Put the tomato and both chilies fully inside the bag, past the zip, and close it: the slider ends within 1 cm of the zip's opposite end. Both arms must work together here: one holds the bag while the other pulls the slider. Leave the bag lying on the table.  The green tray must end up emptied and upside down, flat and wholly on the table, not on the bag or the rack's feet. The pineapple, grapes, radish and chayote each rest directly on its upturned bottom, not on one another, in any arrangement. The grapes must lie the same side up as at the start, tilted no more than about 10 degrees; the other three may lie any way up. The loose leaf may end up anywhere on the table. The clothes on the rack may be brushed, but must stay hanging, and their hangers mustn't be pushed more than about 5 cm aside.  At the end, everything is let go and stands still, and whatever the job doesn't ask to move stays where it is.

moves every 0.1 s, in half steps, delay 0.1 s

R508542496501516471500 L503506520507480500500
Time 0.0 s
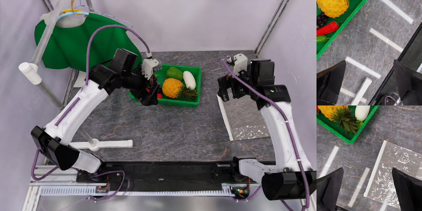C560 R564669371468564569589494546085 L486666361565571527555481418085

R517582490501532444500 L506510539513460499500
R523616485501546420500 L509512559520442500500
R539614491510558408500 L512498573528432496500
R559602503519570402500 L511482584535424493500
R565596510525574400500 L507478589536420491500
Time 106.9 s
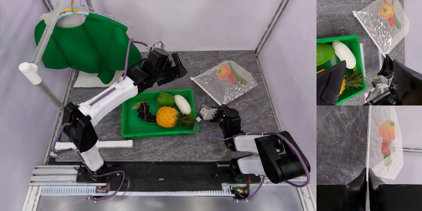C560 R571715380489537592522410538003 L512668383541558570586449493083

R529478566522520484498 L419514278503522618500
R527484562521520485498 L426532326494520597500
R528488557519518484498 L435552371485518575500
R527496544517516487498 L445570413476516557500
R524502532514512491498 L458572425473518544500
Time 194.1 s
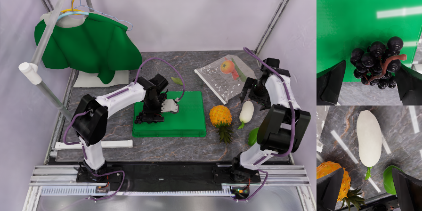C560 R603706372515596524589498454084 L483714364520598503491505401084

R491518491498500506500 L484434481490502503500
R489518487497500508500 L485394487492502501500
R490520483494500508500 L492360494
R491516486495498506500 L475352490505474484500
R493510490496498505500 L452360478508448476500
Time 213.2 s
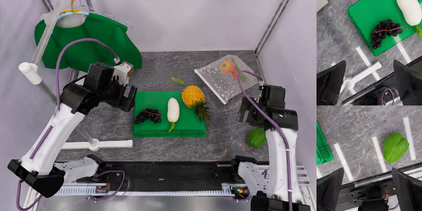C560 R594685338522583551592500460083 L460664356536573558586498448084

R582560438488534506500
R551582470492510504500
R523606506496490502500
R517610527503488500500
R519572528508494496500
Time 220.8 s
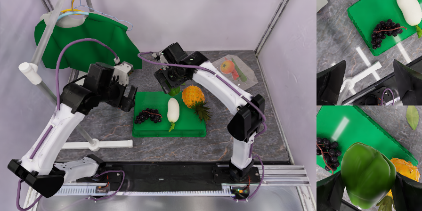C560 R499681387464584540573499568071 L460664356536573558586498448084

R401556517494462495490
R450580494490474490490
R475588487491482491490
R488592486494488495490
R491602489497492498490
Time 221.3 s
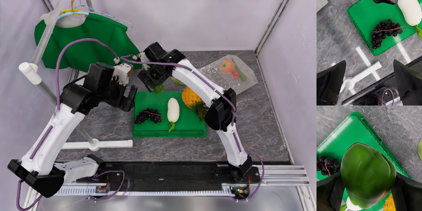C560 R487694390462587532563499578071 L460664356536573558586498448084

R489586492500494503490
R484560498507494507490
R482532502509494511490
R482518502509494511490
R484502498507496510490
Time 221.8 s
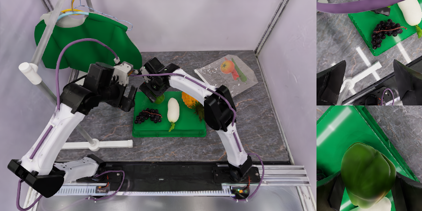C560 R487712390464588529562500578071 L460664356536573558586498448084

R489496495505496506490
R493496490502496504514
R498498486500496503514
R499498484499496502513
R500498483
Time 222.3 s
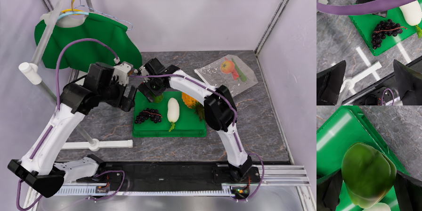C560 R486712391461587532562499578083 L460664356536573558586498448084

R500496483
R498494489
R497494493
R506468492
R513444489
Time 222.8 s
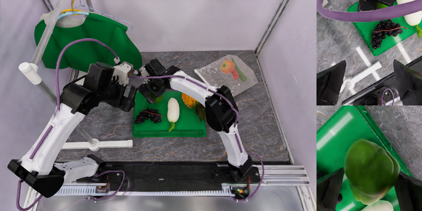C560 R486711389460586531561500579083 L460664356536573558586498448084

R521418485
R522394484
R517376490
R517370490
R517412490
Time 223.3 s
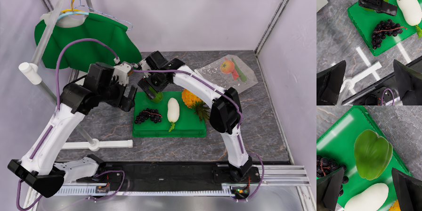C560 R487691388457584533561500580083 L460664356536573558586498448084

R518464488493500493500
R521526485486500485500
R517542487486500485500
R511536495488502489500
R504534501491502491500
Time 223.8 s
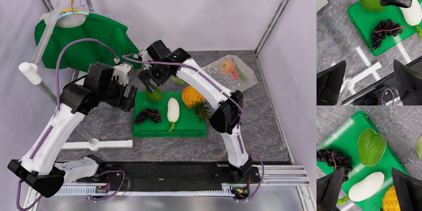C560 R488683386457584533560499580083 L460664356536573558586498448084

R503530502493502493500
R500520503496502495500
R499504504
R498490506
R498486506
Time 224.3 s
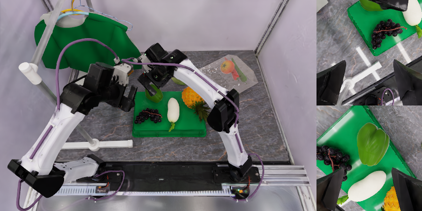C560 R489688386461587529560500580083 L460664356536573558586498448084

R499492504
hold
hold
hold
hold
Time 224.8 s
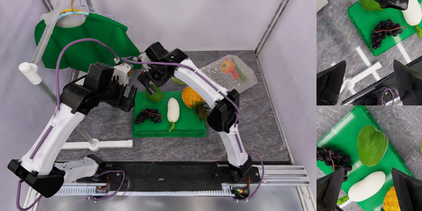C560 R489687386460587530560500580083 L460664356536573558586498448084

hold
hold
hold
hold
hold
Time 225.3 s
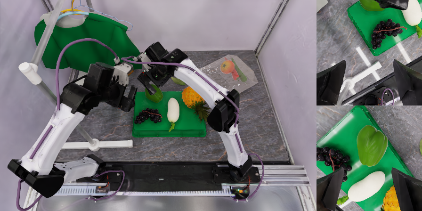C560 R489687387460587530560500580083 L460664356536573558586498448084

hold
hold
hold
hold
hold
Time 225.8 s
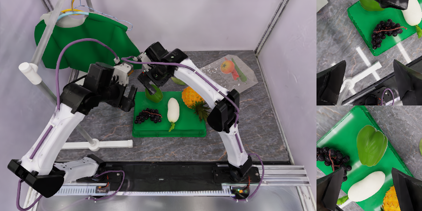C560 R489687387460587530560500580083 L460664356536573558586498448084

done
